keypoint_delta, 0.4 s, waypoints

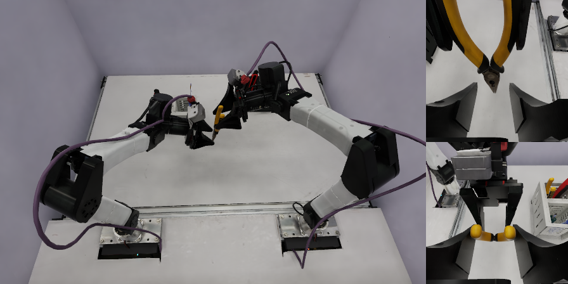R 25 580 450, -97 20 -15, -14 7 99, 56. L 1 662 439, 96 26 9, 10 -2 -99, 49. Camera 858, 1 85 53, 100 -2 0

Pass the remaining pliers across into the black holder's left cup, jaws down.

R511495490487506577510501497 L436468470500517550470522543
